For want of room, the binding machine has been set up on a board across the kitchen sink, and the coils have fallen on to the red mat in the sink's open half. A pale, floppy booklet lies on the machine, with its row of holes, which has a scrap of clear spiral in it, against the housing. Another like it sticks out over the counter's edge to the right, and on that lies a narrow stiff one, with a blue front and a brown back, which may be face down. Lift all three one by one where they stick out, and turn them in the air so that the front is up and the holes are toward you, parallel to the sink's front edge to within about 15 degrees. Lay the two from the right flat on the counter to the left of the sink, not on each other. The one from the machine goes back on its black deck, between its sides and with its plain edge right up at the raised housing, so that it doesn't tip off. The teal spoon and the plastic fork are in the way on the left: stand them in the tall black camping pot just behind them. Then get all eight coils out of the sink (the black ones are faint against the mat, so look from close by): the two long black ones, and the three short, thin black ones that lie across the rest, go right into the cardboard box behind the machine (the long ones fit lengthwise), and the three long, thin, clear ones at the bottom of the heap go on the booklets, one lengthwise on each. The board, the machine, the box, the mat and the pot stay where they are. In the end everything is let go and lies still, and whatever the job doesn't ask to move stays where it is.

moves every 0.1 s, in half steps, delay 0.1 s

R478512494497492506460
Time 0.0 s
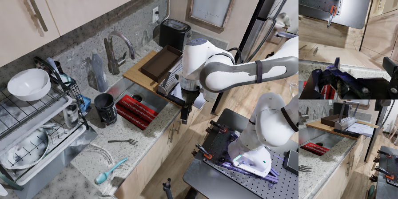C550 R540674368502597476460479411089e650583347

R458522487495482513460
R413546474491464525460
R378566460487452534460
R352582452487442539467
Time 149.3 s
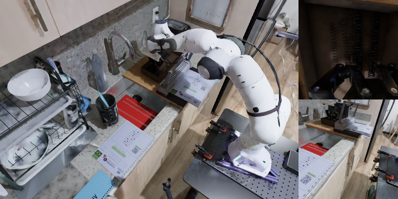C550 R510720512494600504421493560029e575622410

R503414486501494499495
R507380469499488499495
R495388406496462496500
R480406349493436495500
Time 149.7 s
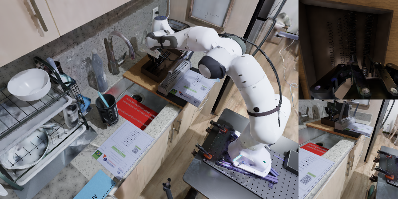C550 R507711512492600506419490558024e575619408

R466448302496418493500
R464480277496410490500
R464512277500408489500
R467532285506408489500
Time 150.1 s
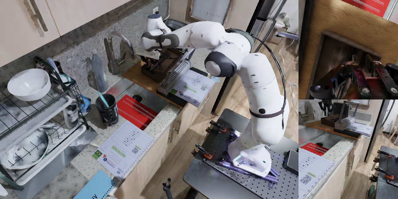C550 R497704490493600502403493525024e576608399

R469558302512408489500
R471576316516408491500
R476602336520406492500
R480618355521406494500
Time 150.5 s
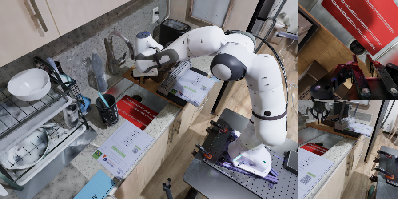C550 R485714462496600506402497481024e575603389

R496638387523408498500
R506652412523410504500
R523648451517420506500
R536636477512432508500
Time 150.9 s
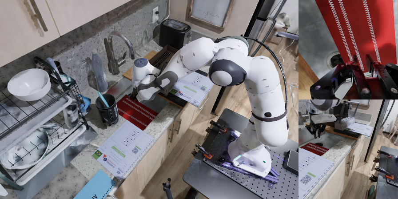C550 R479735444489598514419500441024e570606385

R538598497508450506500
R537564507505462506500
R528528504504474502500
R520504498503482500500
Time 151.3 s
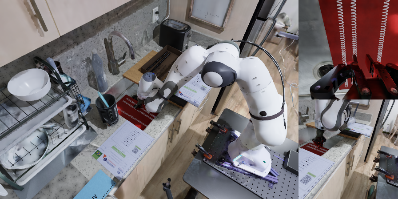C550 R482753443482597515435499424024e567612391

R516490494501488499500
R515488489501490499500
R516488491503490497500
R519488494503490497500
